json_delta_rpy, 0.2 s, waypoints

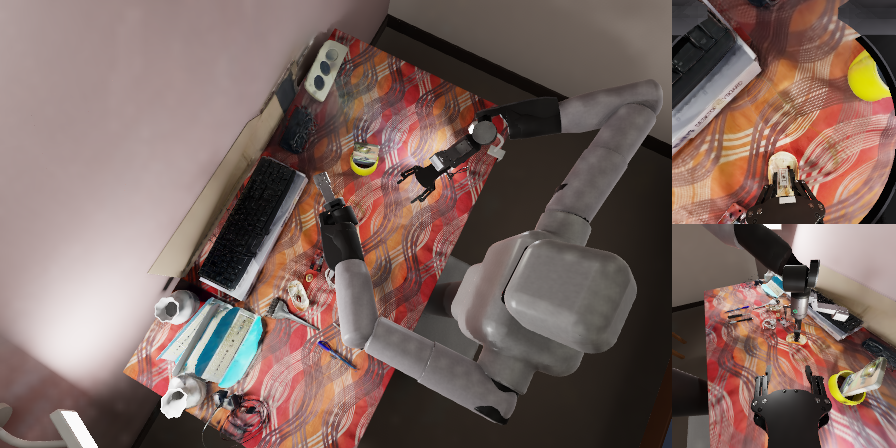R 328 -180 197, 41 74 -53, 87 -49 -1, 62. L 478 -16 13, 5 -4 -100, -63 -78 0, 21. Camera 369 198 1252, 9 -17 -98, -88 -47 0

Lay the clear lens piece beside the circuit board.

{"left": {"position": {"x": 0.2, "y": 0.6, "z": 0.1}, "rotation": {"roll": 0.2, "pitch": -0.1, "yaw": -0.2}}}
